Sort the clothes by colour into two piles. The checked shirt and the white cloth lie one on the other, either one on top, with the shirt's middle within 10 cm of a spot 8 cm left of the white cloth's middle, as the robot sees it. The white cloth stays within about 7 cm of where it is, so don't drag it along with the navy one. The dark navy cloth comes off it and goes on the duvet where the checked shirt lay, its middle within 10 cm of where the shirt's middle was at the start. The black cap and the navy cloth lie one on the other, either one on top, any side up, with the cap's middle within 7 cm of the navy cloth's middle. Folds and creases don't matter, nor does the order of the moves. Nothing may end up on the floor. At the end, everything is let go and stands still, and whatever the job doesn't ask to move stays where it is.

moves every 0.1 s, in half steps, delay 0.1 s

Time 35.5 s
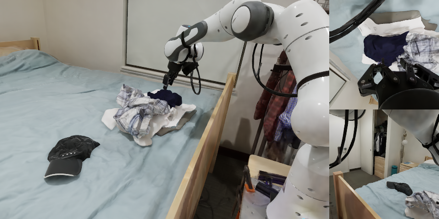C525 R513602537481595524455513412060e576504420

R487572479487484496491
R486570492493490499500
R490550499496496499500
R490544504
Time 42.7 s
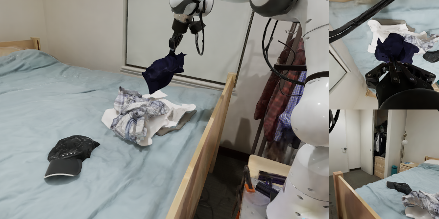C525 R514551531482595525461517410010e581486407

R497500506
R497500506
R497500506
R497500506
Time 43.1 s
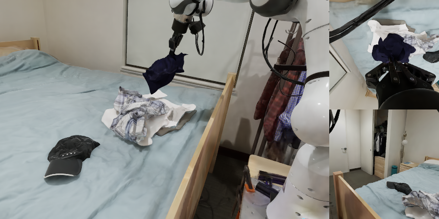C525 R514551531482595525461517410010e580486407

R497500506
R497500506
R497500506
R497500506
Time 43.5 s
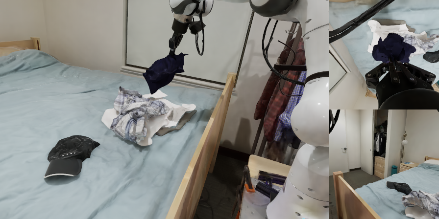C525 R514551531482595526461517410010e580486407

R497500506
R497500506
R496500504
R497500503
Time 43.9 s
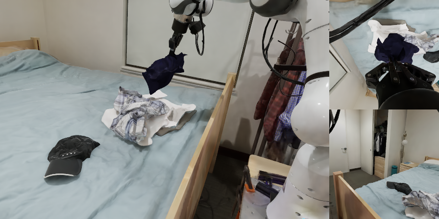C525 R514551531482595526461517410009e580486407

hold
hold
hold
hold
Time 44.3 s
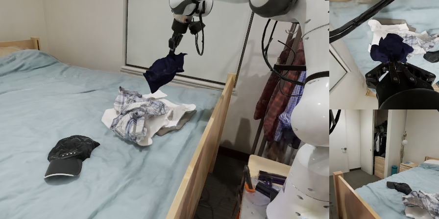C525 R514551531482595526460517410009e580487407

hold
hold
hold
hold
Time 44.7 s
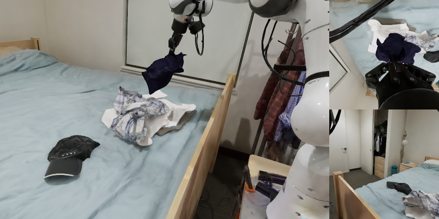C525 R513551531482595526461517410009e580487407

hold
hold
hold
hold
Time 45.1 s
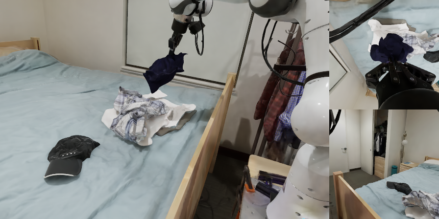C525 R513551531482595526461517410009e580487407

hold
hold
hold
hold
